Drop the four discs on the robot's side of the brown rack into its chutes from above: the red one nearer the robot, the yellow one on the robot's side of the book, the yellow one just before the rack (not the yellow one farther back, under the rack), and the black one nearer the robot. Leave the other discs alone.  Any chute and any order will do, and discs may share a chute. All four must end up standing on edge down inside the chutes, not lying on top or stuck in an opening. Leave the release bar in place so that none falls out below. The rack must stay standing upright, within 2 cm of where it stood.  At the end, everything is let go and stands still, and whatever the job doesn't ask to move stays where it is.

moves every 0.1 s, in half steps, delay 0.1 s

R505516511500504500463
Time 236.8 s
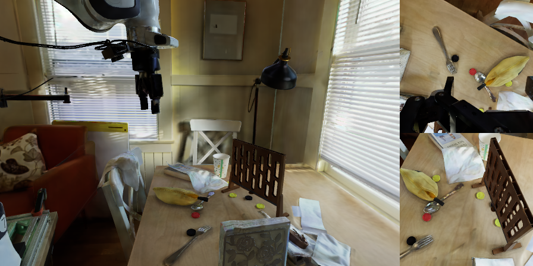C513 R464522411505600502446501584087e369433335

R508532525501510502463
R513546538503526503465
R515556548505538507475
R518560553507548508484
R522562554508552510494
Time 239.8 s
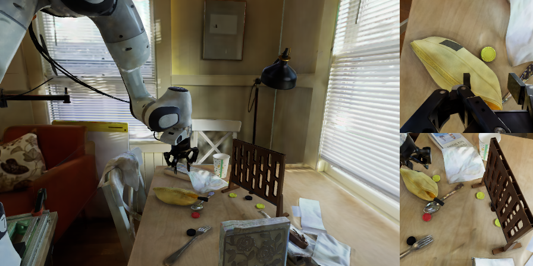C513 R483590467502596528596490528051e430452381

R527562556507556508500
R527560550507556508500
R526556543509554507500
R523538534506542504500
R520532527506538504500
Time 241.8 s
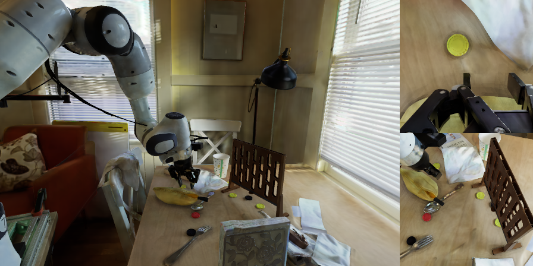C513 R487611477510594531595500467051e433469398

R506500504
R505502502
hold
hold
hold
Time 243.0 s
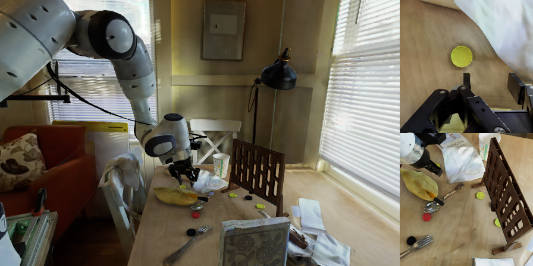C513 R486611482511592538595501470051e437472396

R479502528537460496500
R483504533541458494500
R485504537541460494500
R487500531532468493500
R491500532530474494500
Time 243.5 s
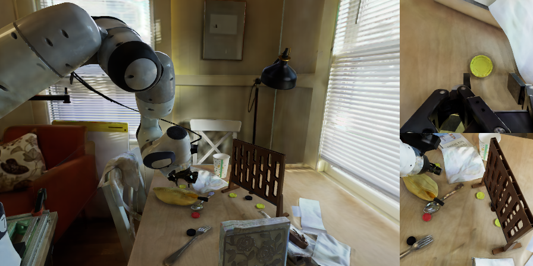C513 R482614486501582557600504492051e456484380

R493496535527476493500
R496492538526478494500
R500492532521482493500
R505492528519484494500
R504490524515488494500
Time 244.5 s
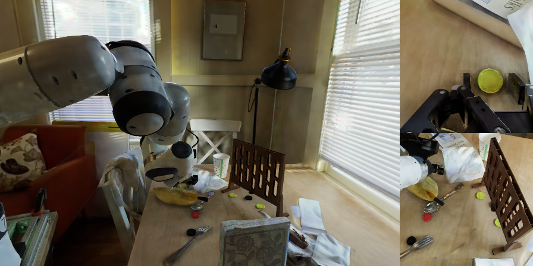C513 R481617492495572569600501506051e466500369

R500496504504494498500
R500496504504494498500
R499496503504494498500
R499496503504494498500
hold
hold
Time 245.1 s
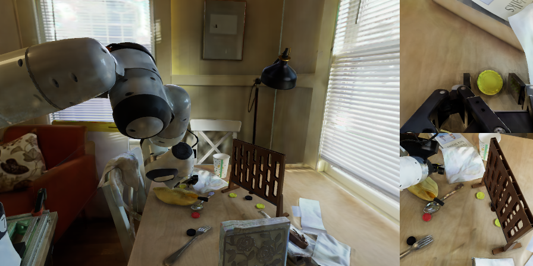C513 R481617492495571570600500508051e466501369

hold
hold
hold
hold
hold
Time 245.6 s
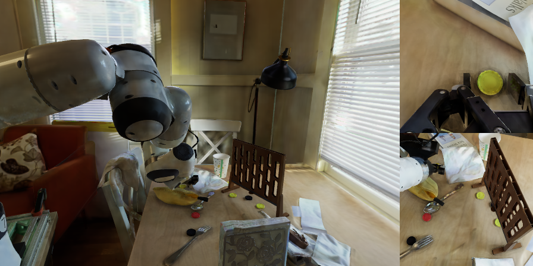C513 R481617492493571570600500509051e467502368

R501496502500500500460
R499496503500500500460
R501498502500500500460
R500500500500500500461
R500500500500500500470
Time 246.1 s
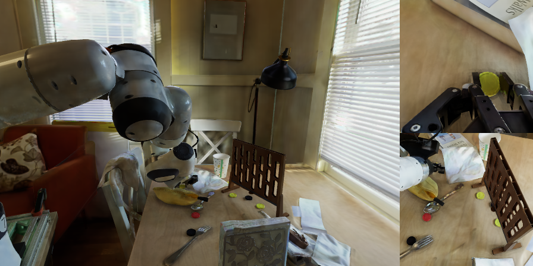C513 R481617493493570571600500509029e467502368

R500500500500500500471
R500500500500500500471
R498484496498498496471
R498468494495494493490
R501450482491484482490
R505432470484474472490
R510422457479466463490
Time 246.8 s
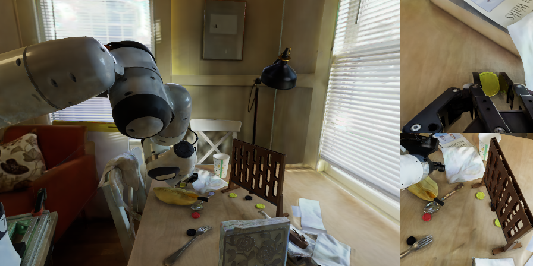C513 R481614493493571570599497513029e466499368

R517422446474464459490
R526420437474464457490
R534420434474464457490
R544420432474464457490
R550422432474464457490
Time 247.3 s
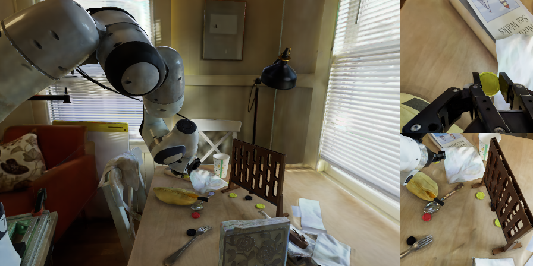C513 R486601488496579562591477536029e460481369

R556422432474466457490
R558420435475466456490
R558420437476466458490
R560420441476464458490
R564420441476464458490
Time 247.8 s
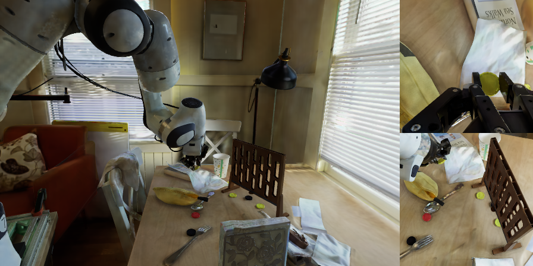C513 R497588480504586552572462558029e452466368

R567420442476464458490
R571420447476466458490
R573420451479466459490
R577422455479464459490
R578422457479464459490
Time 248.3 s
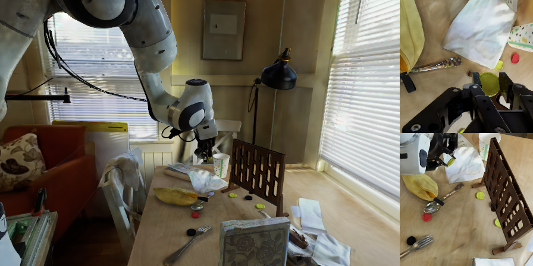C513 R511575471515589543546455577029e446457366

R578426459479464459490
R579428461479464459490
R578430464479464459490
R576432464480464461490
R575436467480464461490
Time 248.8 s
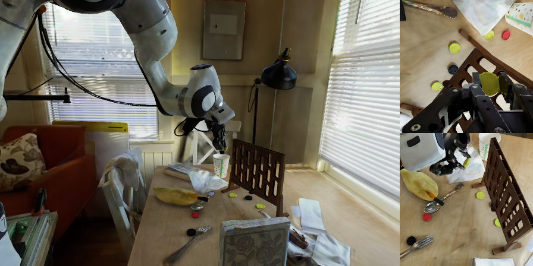C513 R526563464529588537515457589029e442453364

R576438469480464461490
R575442471480464461490
R574446476480464461490
R570452482481462460490
R566458488483464459490
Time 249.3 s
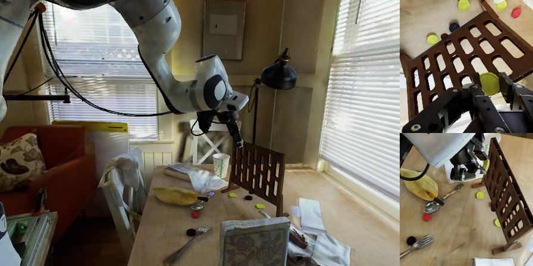C513 R540555459541585534486469594029e442452363

R546468496490472470490
R540478503490472470490
R537482511490472471490
R534486514491474473490
R533490517492474475490
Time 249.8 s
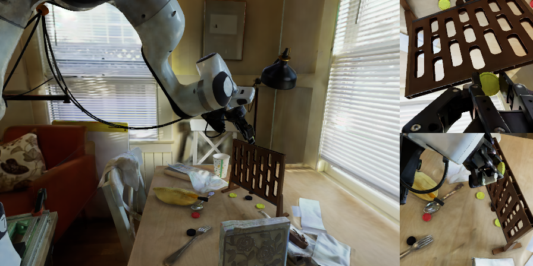C513 R548551455550580534465483592029e442453363

R531494518494476474490
R529496518495476476490
R525496518495478478490
R519498520496480480490
R518500523496480480490
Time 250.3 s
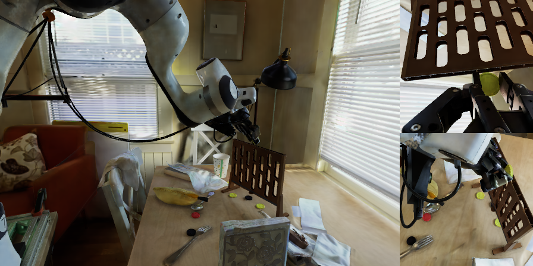C513 R553551455556575535452494588029e444455365

R514500523498484484490
R509498522500488489490
R507494521503492492490
R506490519504494494490
R504488516505496496490
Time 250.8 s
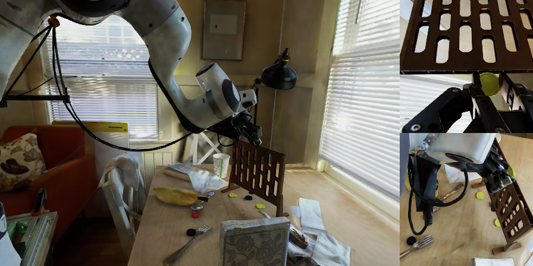C513 R554553456558573536446501584029e444457368

R504488516505496496490
R503492512
R501496508
R500500504
hold
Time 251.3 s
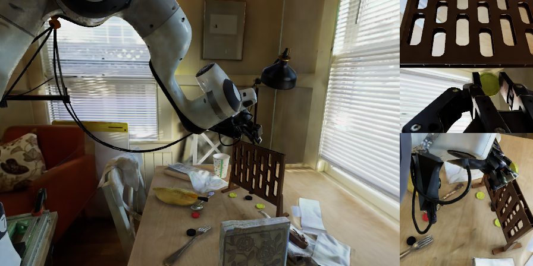C513 R555551458559571539444501583029e445457369

hold
hold
hold
R501500502
R500502504500504500490
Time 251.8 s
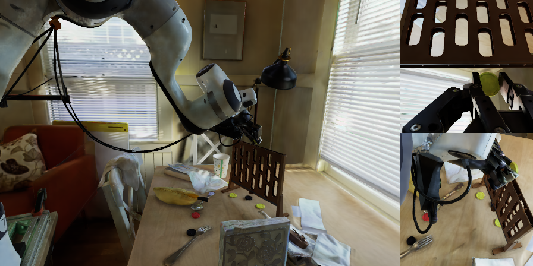C513 R555552458559571539444500583029e445457369

R500504504
R500504504
R499504503
R502506499
R502506499
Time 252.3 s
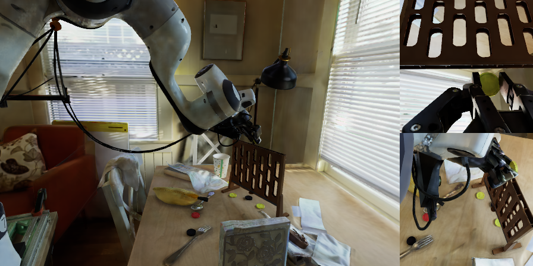C513 R554552459559571538445500584029e444457370

R502506499
R500506500
R500506500
R500504500
R500504500
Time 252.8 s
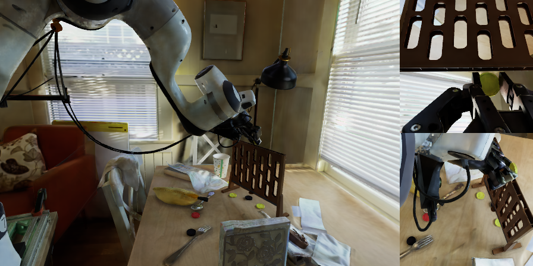C513 R555553459559571538446500584029e444458371

R502504499
R503506501
R501506502
R501508502
R500508500
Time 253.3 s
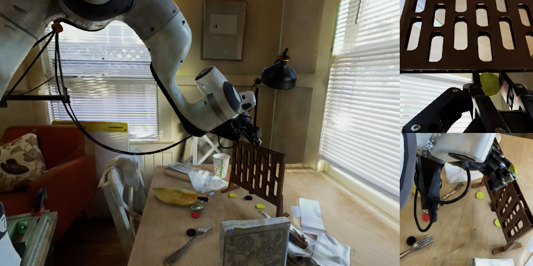C513 R555554459559571538446500584029e444458371

R500510500
R500508500
R500504500
hold
hold
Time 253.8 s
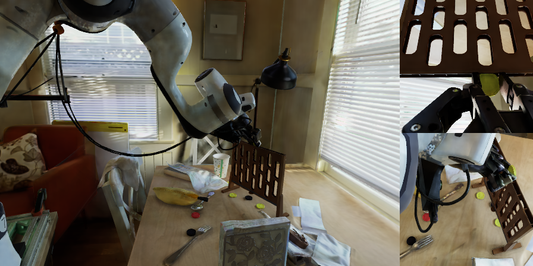C513 R555555459559571538446500584029e444459372

hold
R502500499500500500522
R500500500500500500522
R500500500500500500522
R500500500500500500515
R500500500500500500507
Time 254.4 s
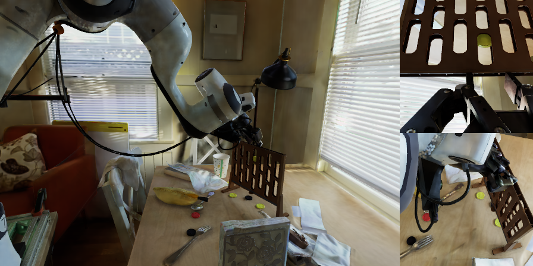C513 R555555459559571538446500584047e444459372

hold
hold
hold
hold
hold
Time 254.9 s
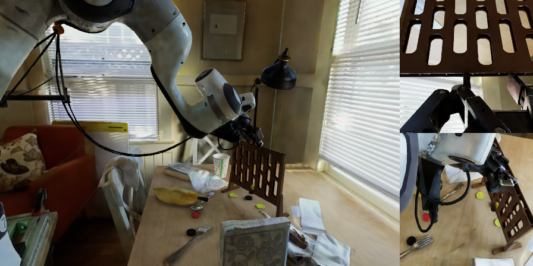C513 R555555459559571538446500584051e444459372

R491494493
R481486486
R467486479502504506500
R455486469505510513500
R443490461509520522500
R434492456513528531500
R430500451513534538500
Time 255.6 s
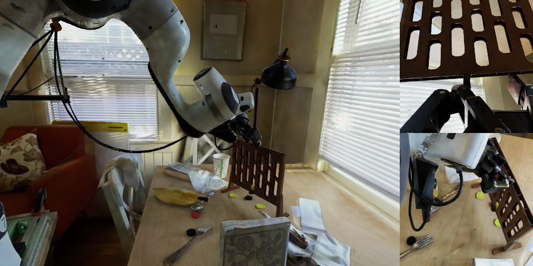C513 R552554457558572539450493586051e443457370

R425508449515536541500
R422516448513536542500
R420524446513536542500
R417530445513534542500
R418532447513536542500
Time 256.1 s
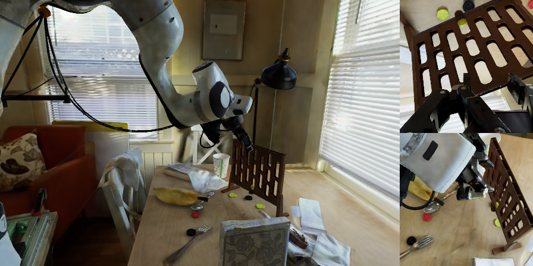C513 R544557452549579537474473593051e442452363

R416534448513536542500
R416536448513536542500
R414538449513534542500
R415540451513534542500
R417542450513534542500
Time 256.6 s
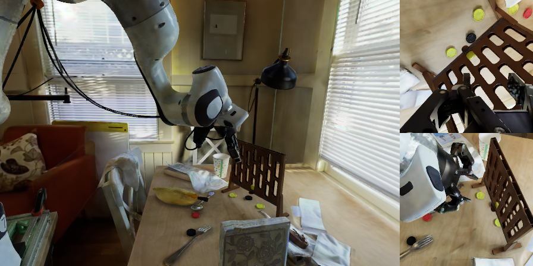C513 R535565445537585537504458591051e442451357

R416544452513534542500
R416546454513534542500
R418550458515534541500
R420552464516534543500
R422554467517534543500
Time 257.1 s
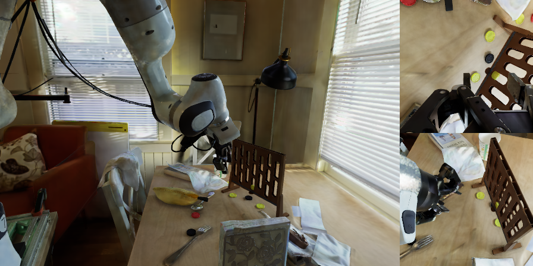C513 R524573438525588540535454581051e443450350

R423554471517534543500
R424554473519534542500
R426554477519534542500
R429552479521534541500
R433552484520534539500
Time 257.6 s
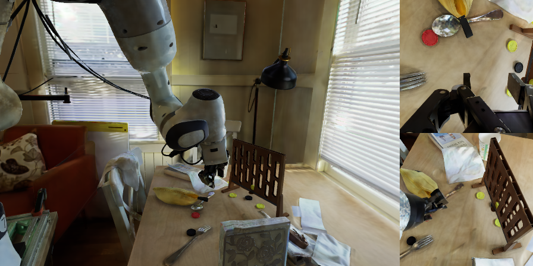C513 R515584432512588545563458565051e447454342

R435550488522534538500
R438548491522534538500
R439546495523534540500
R444544499523536540500
R447542502525536540500
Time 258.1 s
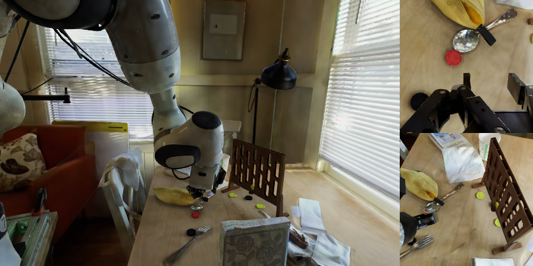C513 R507595427503585553585469544051e454463332

R450540510525536540500
R454536515524536538500
R464518517520526527500
R470512523519522525500
R475508523519522525500
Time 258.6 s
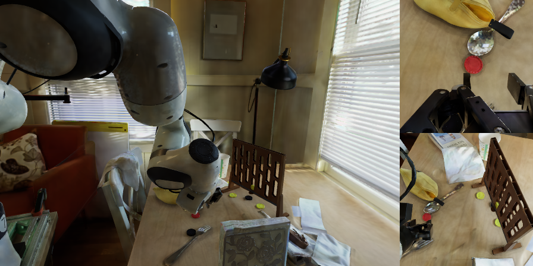C513 R501606426498578562596485522051e460475323

R481506523517522525500
R487498521514516518500
R489496522512512514500
R492492523511510511500
R493492525510508509500
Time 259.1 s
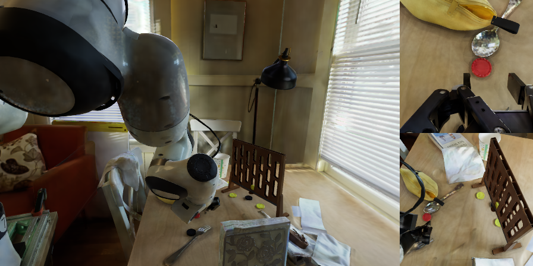C513 R499610428497574567599495511051e462483319

R493494525510508509500
R493494525510508509500
R492492523507506508500
R492486518507504506500
R493482516506502504500
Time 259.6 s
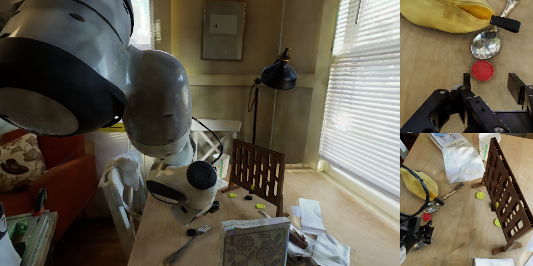C513 R499613430497572569600499506051e463487318

R495480513505502502500
R492478512
R492478512
R491480510
R491486504
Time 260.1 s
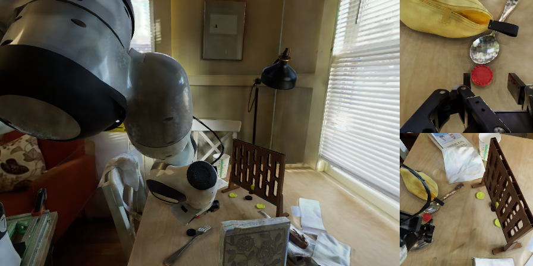C513 R499612432497571570600500505051e464488318

R490494497
R491498493
R495500493
R498500496
hold
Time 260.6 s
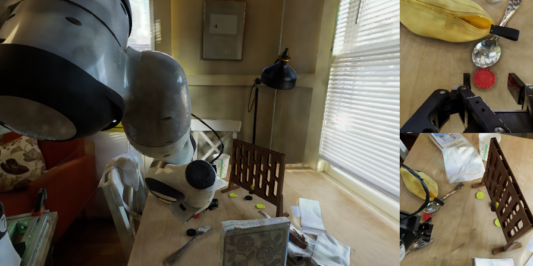C513 R498611432497570571600500504051e463488317

hold
hold
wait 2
R499510509
R499516513
R499522520
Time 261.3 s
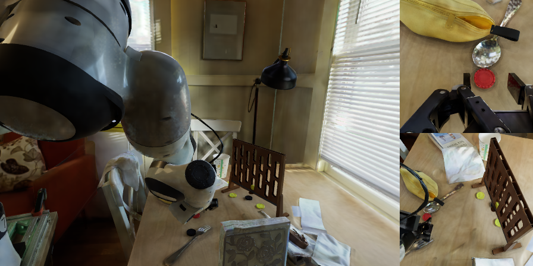C513 R498610432496570571600500505051e463488317

R501522517
R505526517
R509530516
R511534515
R510534513
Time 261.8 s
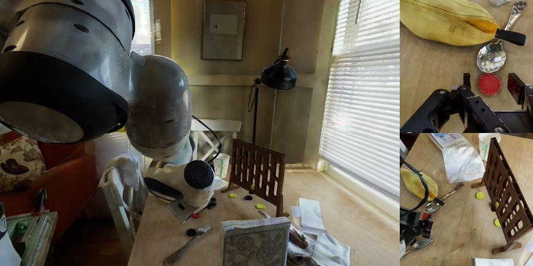C513 R496611434496570571600500506051e464489318

R511534511
R510534509
R511530506
R510526504
R510524504
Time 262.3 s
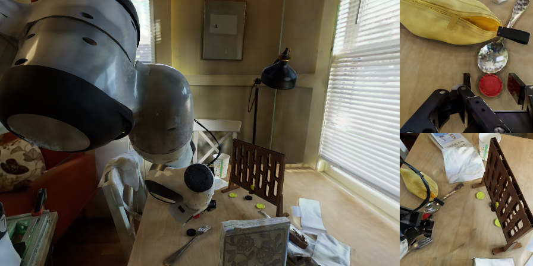C513 R496614435496570571600500506051e465492319

R510522504
R509518505
R506512504
R503506503
hold
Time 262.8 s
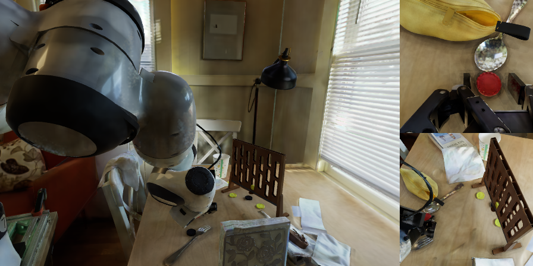C513 R497617436496571571600500505051e466494321

hold
R498496496
R497496497
R497496497
R497496497
R497496497
R497496497
R497496497
R497496497500498500460
R497498497500500500460
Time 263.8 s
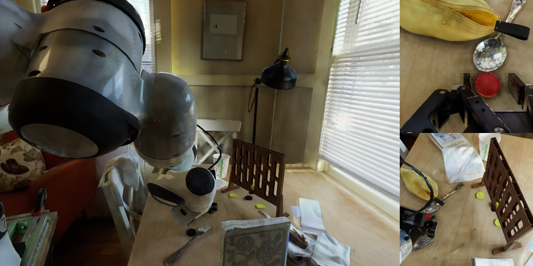C513 R498617436497571571600500505049e466494321

R497498497501500502460
R498498496501500502461
R498498496499500503470
R499498498499500503471
R498498501498500501471
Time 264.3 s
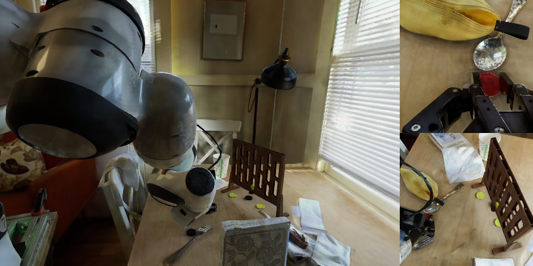C513 R498617436497571571600500505029e466494321

hold
R499490487497496499490
R500480474496492495490
R505468465491482484490
R510458461485472474490
R513450464482466466490
R516446470479462463490
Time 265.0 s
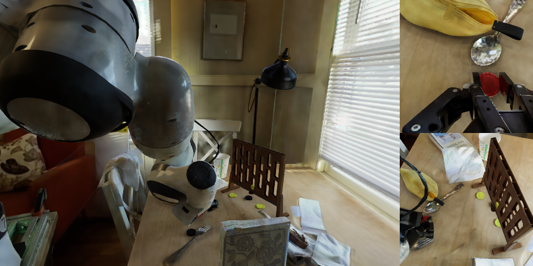C513 R499613432497573568599492512029e464488321

R519444479476460462490
R525442488476460462490
R531438496473460461490
R538436502473460461490
R542432507475460460490
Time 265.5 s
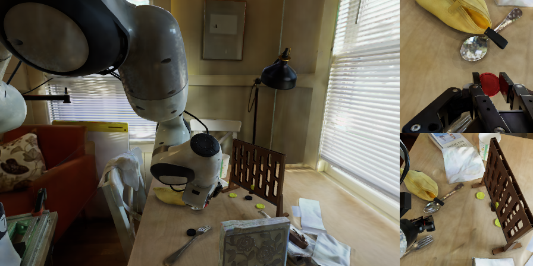C513 R504602430501580560589472536029e459472328

R548430511475460460490
R554428515475460460490
R557428518477460460490
R562426524477460460490
R562424529477460460490
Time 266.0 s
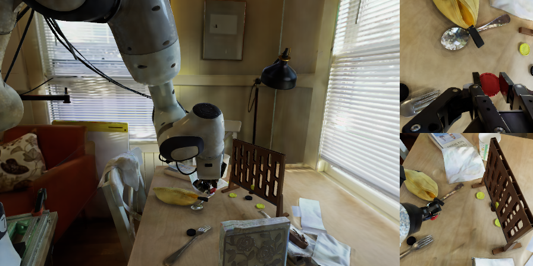C513 R512589432509587549569459560029e451458340

R563424532478460462490
R565424536478462462490
R565426538480462461490
R566428540480460461490
R564432541478460462490
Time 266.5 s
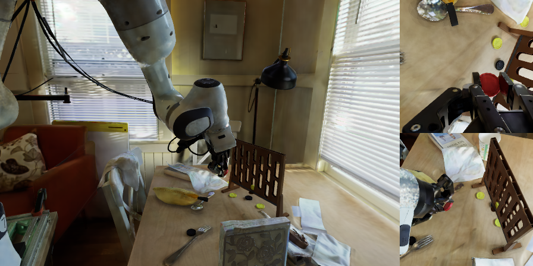C513 R523575437521589541542454578029e443451350

R565434543479460463490
R563438543479460463490
R562440546479460463490
R562446546479460463490
R562450546479460463490
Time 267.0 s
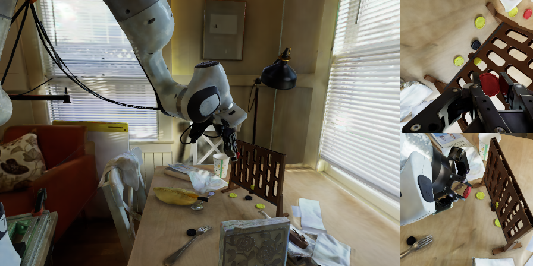C513 R533562444533587536512458590029e439448356

R563456548479460463490
R563460548479460463490
R561468548479458463490
R559476549479460463490
R546492544485468474490
